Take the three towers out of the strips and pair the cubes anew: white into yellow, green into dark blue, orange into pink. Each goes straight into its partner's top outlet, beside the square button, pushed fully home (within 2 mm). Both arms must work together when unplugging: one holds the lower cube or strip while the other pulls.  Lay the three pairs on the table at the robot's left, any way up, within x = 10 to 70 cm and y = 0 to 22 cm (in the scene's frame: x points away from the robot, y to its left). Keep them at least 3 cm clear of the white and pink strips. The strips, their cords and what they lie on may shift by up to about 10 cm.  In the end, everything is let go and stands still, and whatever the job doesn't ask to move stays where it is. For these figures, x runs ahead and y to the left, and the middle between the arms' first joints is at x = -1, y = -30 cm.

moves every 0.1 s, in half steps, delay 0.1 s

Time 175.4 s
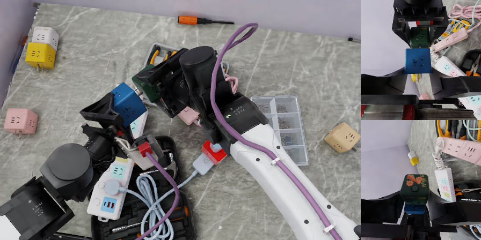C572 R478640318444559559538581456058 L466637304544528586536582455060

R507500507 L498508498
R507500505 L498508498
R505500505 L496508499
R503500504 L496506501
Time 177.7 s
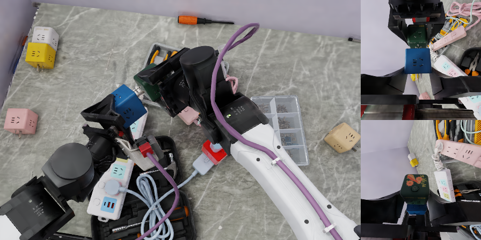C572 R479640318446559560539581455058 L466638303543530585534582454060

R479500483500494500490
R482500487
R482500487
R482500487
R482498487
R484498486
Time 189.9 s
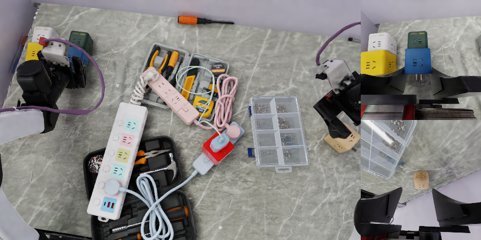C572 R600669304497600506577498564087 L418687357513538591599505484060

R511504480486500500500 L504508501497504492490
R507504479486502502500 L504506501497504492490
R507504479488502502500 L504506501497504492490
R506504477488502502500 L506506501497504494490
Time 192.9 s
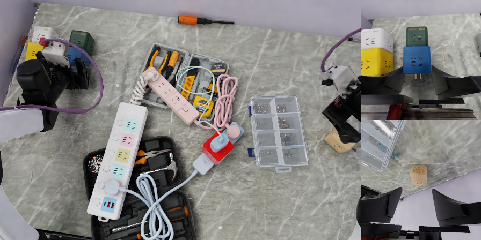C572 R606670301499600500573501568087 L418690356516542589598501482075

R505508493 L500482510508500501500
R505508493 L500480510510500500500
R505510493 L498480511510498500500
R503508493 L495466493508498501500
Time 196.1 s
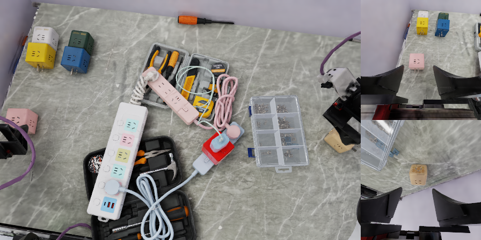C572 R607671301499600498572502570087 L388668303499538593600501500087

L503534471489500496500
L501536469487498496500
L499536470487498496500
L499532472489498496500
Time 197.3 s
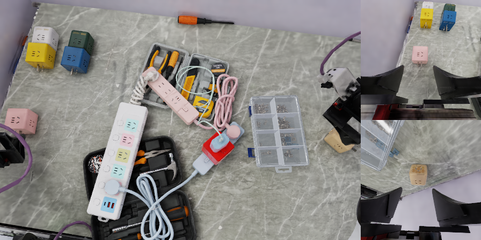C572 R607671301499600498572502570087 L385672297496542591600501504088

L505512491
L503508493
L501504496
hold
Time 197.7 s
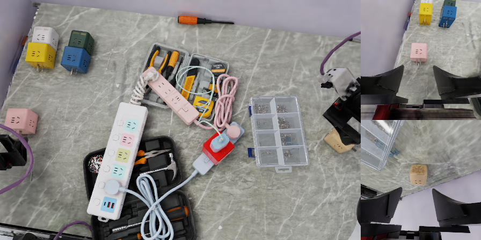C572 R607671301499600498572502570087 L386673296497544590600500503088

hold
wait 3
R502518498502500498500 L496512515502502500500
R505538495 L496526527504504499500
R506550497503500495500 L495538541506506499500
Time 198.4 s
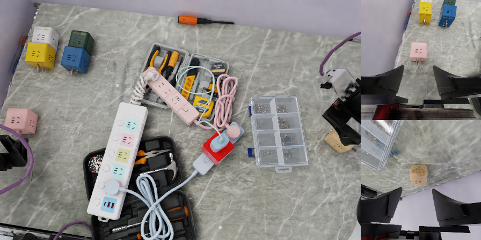C572 R607673300499600496572504570087 L386674296498545589600499503088

R510540509511500492500 L496538549508506501500
R514526522517500491500 L495518558513506504500
R514520524519500493500 L496504561515506508500
R513512528519500493500 L494496562515502508500
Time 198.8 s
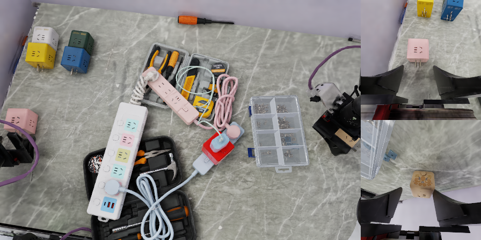C572 R606685296499600491572507569087 L386684300502547588600496500088

R512512524517500493500 L490492562513500506500
R512498524515500495500 L486488563513496506500
R510488523515500495500 L480486566511494508500
R509480519513500496500 L479478556513494508500
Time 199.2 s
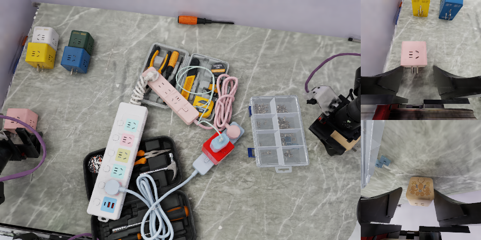C572 R607690298500600494572504570087 L388688305505546588600496497088

R508480515512500496500 L479476544511494506500
R508478511510500496460 L479474534511494506460
R508476511510500496460 L480474530509494505460
R506476511510500496467 L482476529509494505467
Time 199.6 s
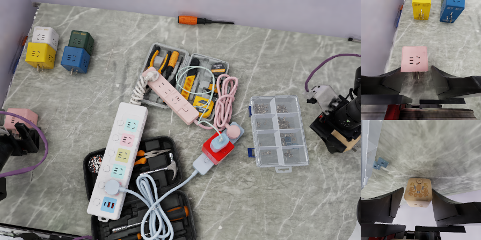C572 R607690299501600496572502570068 L387688307504545589600497497069

R505478507508500499487 L484478527509494505484
R503482506504500499487 L486478527509496505484
R503490504502500500487 L491480520507498505484
R502484500 L494462511507498503490
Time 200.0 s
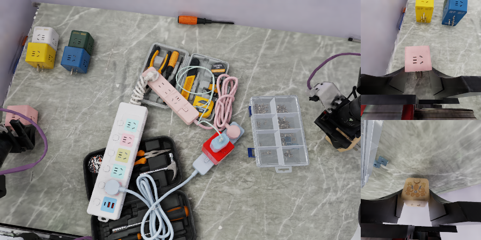C572 R608687300502600499572499570058 L386687310502544590600498499061

R502470500 L496446503
R502454500 L499428494
R503438504 L501416492
R501440504 L504446487
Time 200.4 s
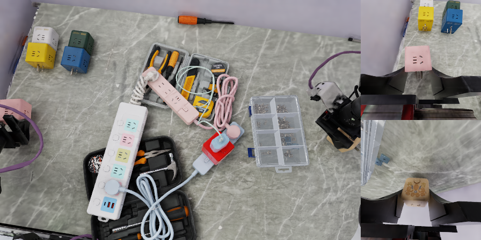C572 R608686299502600498572500570058 L384681311500541591600500500061

R500448500 L507486483491502493490
R497460496 L513520480487502492490
R497468496 L513530480486502490490
R500470498 L510520486491502493490
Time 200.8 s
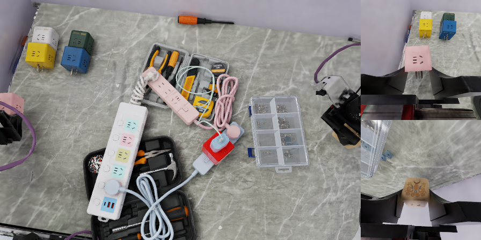C572 R608679300502600500572499569058 L384672312500539592600502500061

R500472500 L506514489493502495490
R500478502 L507512491495502497490
R500484502 L505506493
R500488502 L503502495
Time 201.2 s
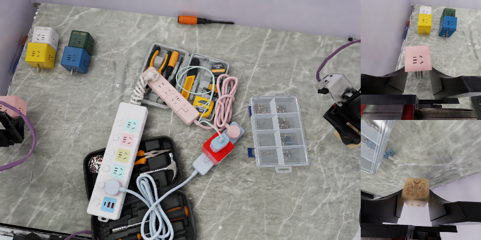C572 R608676300502600499572499570058 L385674311500542591600500500061

R500490502 L504500497
R501490504
R501492504
hold
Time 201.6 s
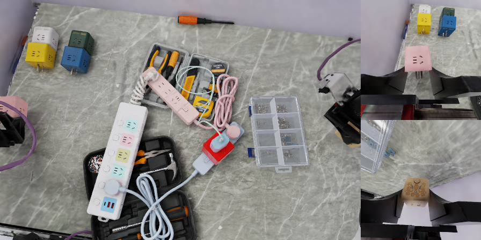C572 R608675300502600500572499570058 L385674311501542591600499499061

hold
R498506498
R500506500
R500506500
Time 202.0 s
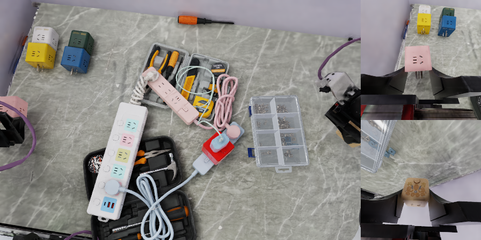C572 R608674300502600499572499570058 L385674311501542591600499499061

R500506500
R500504500
R500504500 L500504498
R500504500
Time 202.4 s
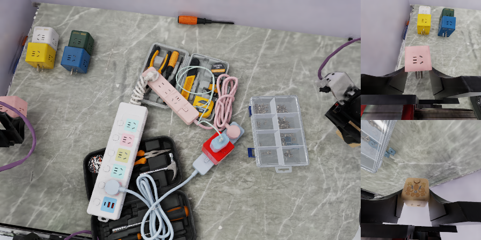C572 R608674300502600499572499570058 L385674310501542591600499499061

R500504500
R500504500
R500504500
R500504500
R498504500
R498504500
R498504500
R498504500
R498504500
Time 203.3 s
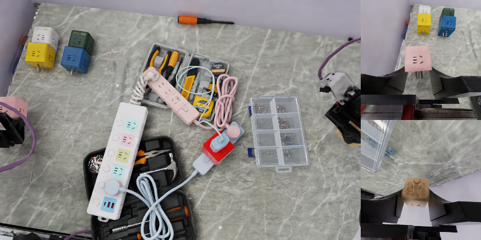C572 R608674300502600500572499569058 L385674310501542591600499499061

R500504500
R498504500
R483494505505508503490 L519492503501506506490
R465484512507516507490 L535484506502512514490
R442470518514526510490 L560470510504518524490
R425456524518534513490 L577456514507522531490
R425450526520530511490 L564464510504518528490
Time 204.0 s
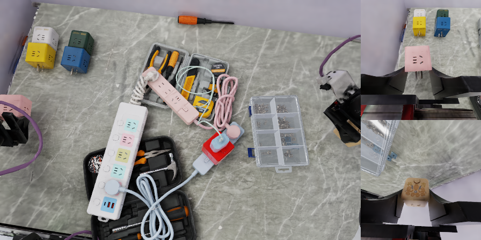C572 R606674300499600501577500564058 L391671312505539592600506492061

R418436532524534512490 L555472503502514526490
R416424534527538514490 L549484500498510527490
R428426530526536512490 L544492497498508523490
R422424533527538514490 L544490497497508521490
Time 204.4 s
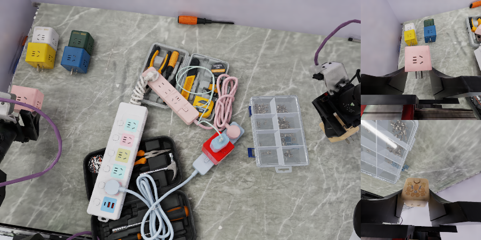C572 R595671303494600506585502552058 L401664314511535593596520481061

R416422534529538516490 L534492495497506519490
R430432532525532514490 L521498494496502515490
R436434531525528514490 L538488494499506520490
R442438528523526515490 L552478496502510524490
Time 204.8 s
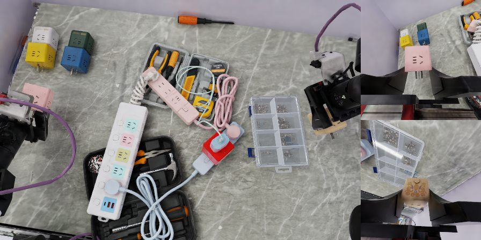C572 R585665306490599514592504539058 L408662314514534593593528476061

R438436530523530515490 L564474494504514528490
R426430532525530518490 L562472492504514528490
R410422535528534522490 L547476492504510526490
R403414538530536525490 L541478491502506526490
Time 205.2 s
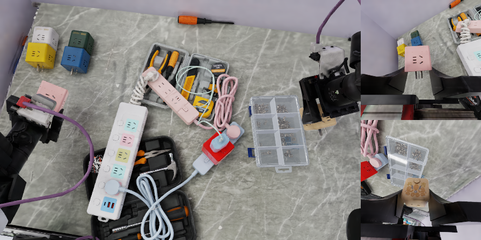C572 R578662307487597519596508526058 L419657313521532592586539467061

R416422534526534522490 L528482496501504520490
R422430531524532522490 L538472494504506524490
R428436528520530523490 L547462492508510525490
R428438530520530523490 L555454491510510527490
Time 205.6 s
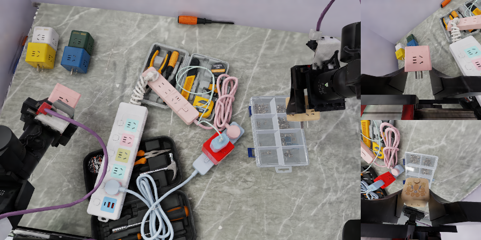C572 R567656310482594528598515512058 L426657311525534591579548461061

R426436528520528525490 L554446493512510524490
R414428530523530529490 L548442494514508524490
R406422532524534533490 L549438492514508526490
R417428528523528529490 L539444494512506522490
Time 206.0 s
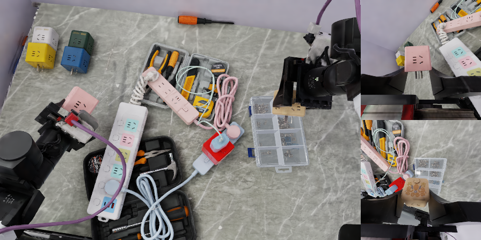C572 R558652313478592533597523499058 L437653308531533589568558455061

R417434526519528529490 L535446492511506520490
R419442525517528530490 L529448493511504520490
R421448525515528530490 L540444485514506522490
R423450523515524528490 L557438479516512526490
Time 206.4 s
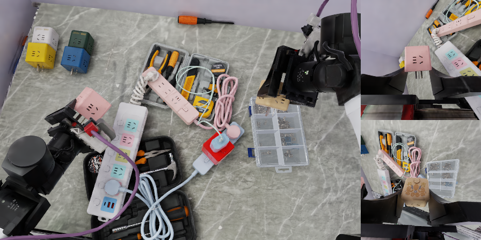C572 R548647315473588540593534488058 L445650306535533588558566452061

R415444524515526532490 L559432476516512526490
R405436526516530538490 L551432478516508524490
R421440523517524532490 L526444488513500518490
R417438524516524534490 L525450490513500518490
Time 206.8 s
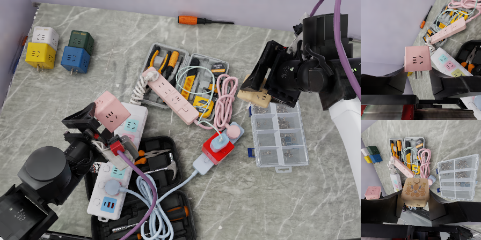C572 R539645317470585544588542478058 L456645301542532585545574449061

R415438526516524536490 L529456493513502518490
R417440526516524536490 L538460510511502516490
R420444521516522534490 L545468527510502513490
R412440522516524538490 L526474532508496509490
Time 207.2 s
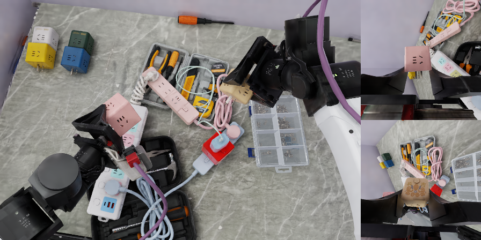C572 R527643319465580548578554467058 L463642299545533583534579450061

R405434526515526542490 L510472525509492503490
R393434528516528546490 L502458514512492498490
R387434527514528550490 L500450512513492494490
R405438524515526544490 L500450512511492494490
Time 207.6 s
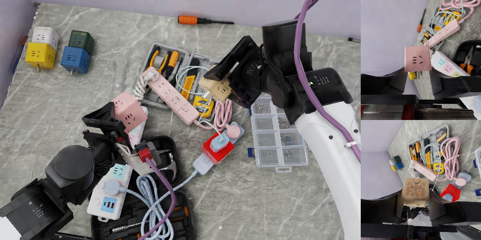C572 R515642320459575552565564458058 L465644301544536582530581449061

R416440522515524540490 L502452512511494494490
R429436524516522538490 L502458510509494494490
R435436523518520534490 L501474506506496497490
R440438520517518532490 L500492500
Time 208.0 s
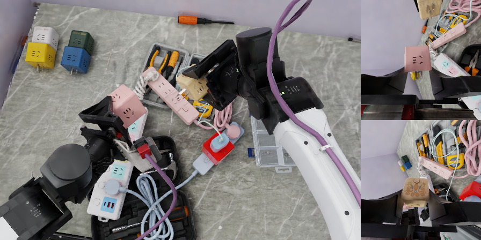C572 R503642321454570554550571451058 L465639303542531585533582453061

R452440518518514525490
R462446514518510521490 L500504498
R470450513519508517490 L500504498
R471454511518506513490 L500504500
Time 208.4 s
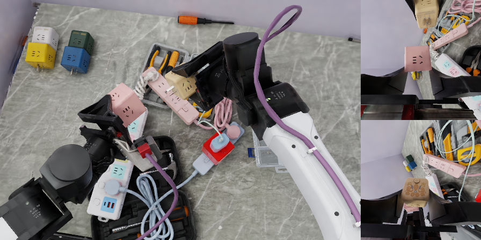C572 R498642322451566557541575448058 L465638303541531586533582454061

R471456507518504513490 L500504500
R469456507518504513490
R468458505518504513490
R473456506518504511490
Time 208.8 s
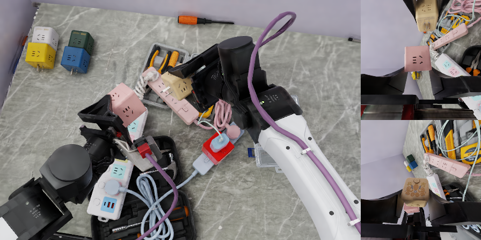C572 R495643322450565557539576447058 L465638303541531586533582454061

R479452507518502509490
R483446509520502509490 L502504498
R485448510520502509490
R485448510520502509490
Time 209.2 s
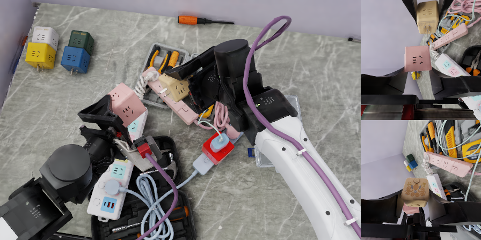C572 R494644321450565557538576447058 L465638303541531586533582454061

R487450508517502507490
R489452506515502508490
R491458506513502506490
R495470505511502504490
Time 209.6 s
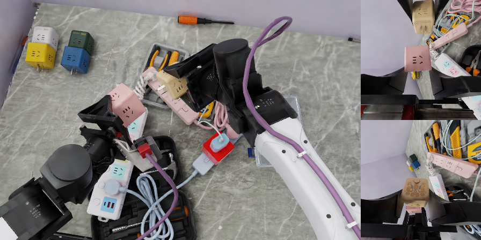C572 R493641322449561561536579451058 L465638303541531586533582454061

R499488504
R501504504
R502514500
R502514500
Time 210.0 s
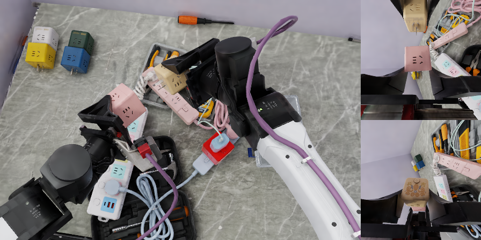C572 R492636323448557564534582454058 L465638303541531586533582454061

R500514498
R500510500
R500510500
R500510500
R500510500
R500510500
R500510500
R500508500
R500510500
R500508500
R500508500
R500508500
R500506500
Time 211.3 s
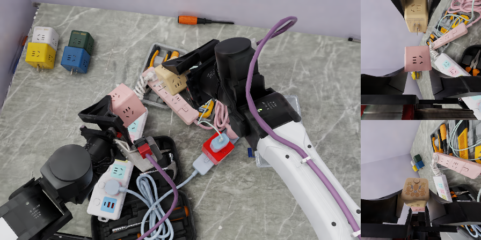C572 R492637323449557564534582454058 L465638303541531585533582454061

R498506500
R500504500
hold
hold
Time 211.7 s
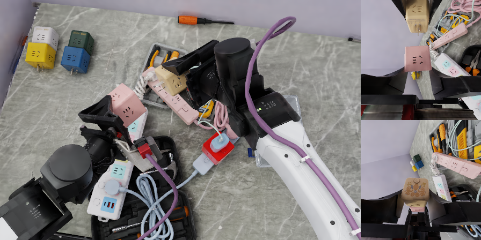C572 R492638323449558563534581453058 L465638303541531585533582454061

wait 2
R485498496502494502490
R472500492505488503490
R468500491507486503490
R464498492509486505490
R466492491511486504490
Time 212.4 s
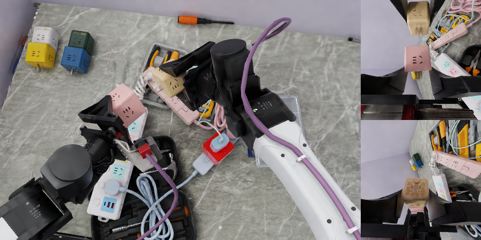C572 R490639322447558562535581453058 L465638303541531585533582454061

R471490495511486504490
R473488496511488504490
R475490494511488502490
R474492492509488503490
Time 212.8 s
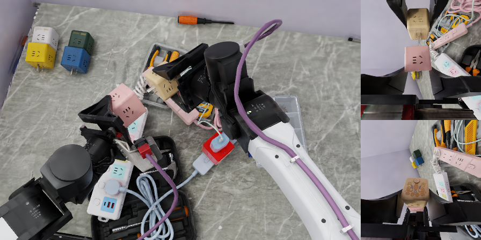C572 R487639321444557561536582456058 L465638303541531585533582454061

R476490492509488503490
R481492495509490503490
R488492498508492501490
R492494499508494501490
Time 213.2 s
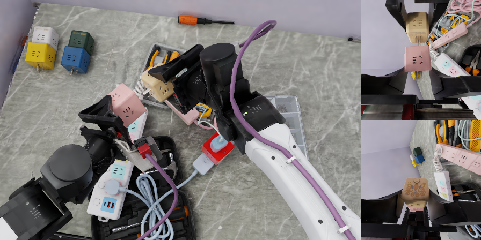C572 R485639319443556560536583458058 L465638303541531585533582454061

R492494499506494501490
R492494501506494501490
R492492501506496501490
R494492501504496501490
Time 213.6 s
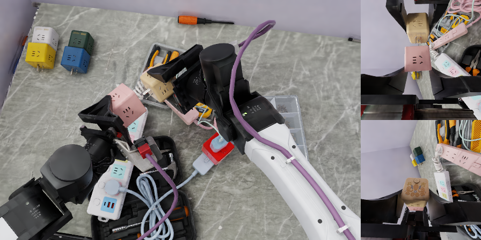C572 R484639319442555560537583459058 L465638303541531585533582454061

R496494501
R498496500
hold
hold
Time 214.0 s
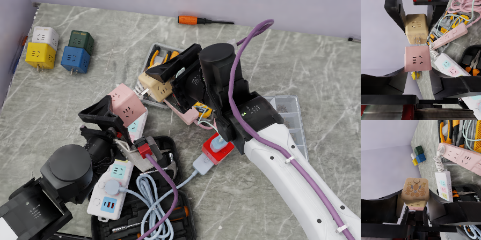C572 R484638319441554560537584461058 L465638303541531585533582454061

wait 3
R500496502498504502490 L498500502
R500494502497504505490
R500494502497504505490
R500494502497504505490
R496496499497502505490
R491496495
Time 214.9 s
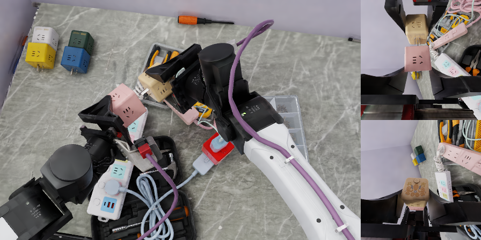C572 R483638319441554560537584460058 L465638303541531585533582454061

R487496492
R484496488498498502490
R482496489
R484496488
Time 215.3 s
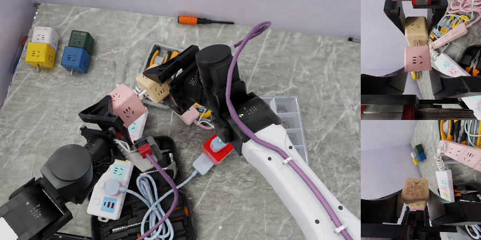C572 R482638318440554559536584460058 L465638303542531585533582454061

R486496490500498502490
R486496490
R484496488500498502490
R482496489
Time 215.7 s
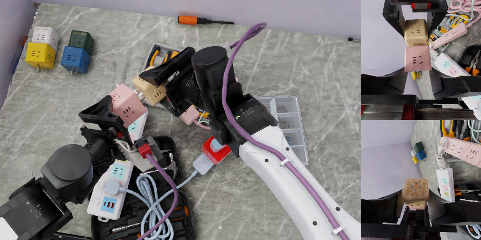C572 R480638317439554558537584460058 L465638303541532585533582454061

R486496490
R491496493
R496498499
R496498499
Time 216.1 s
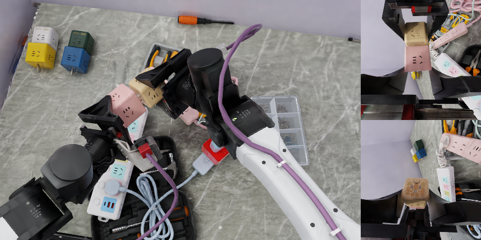C572 R479638316438554557537584461058 L465638303541532586533582454061

R496498499
R496498499
R495498497
R498498498
R498498498
R499498496
